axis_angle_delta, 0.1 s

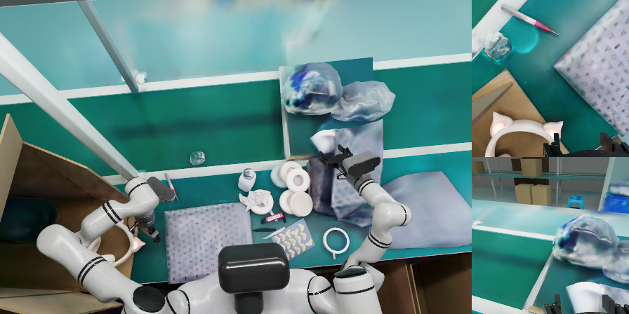R 421 -330 218, 78 21 -59, 25 -97 0, 64. L 221 309 132, -19 19 -96, -68 -74 -1, 64. Camera 59 18 1272, 33 -2 -94, -9 -100 -1

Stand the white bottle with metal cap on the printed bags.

left position: 1.3 -2.9 0.3; rotation: -0.66 -0.73 0.19 2.9; gripper: 6.4
